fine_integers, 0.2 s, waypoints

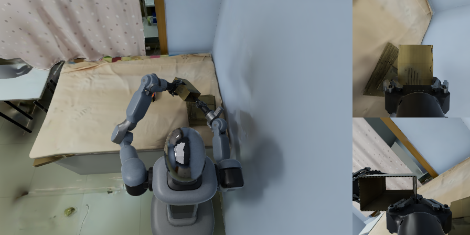R 609 -116 218, 86 50 -7, 33 -67 -67, 3. L 623 -42 289, 31 -68 -66, 38 -55 75, 79. Camera -165 28 1300, 49 -1 -87, -5 -100 -1
60860,-11644,21843,-18384,1898,-13939,251,62279,-4246,28866,22117,6223,1628,7900

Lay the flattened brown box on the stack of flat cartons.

60825,-11582,21937,-18357,1882,-13953,0,62132,-4011,28708,21874,6146,1686,9144
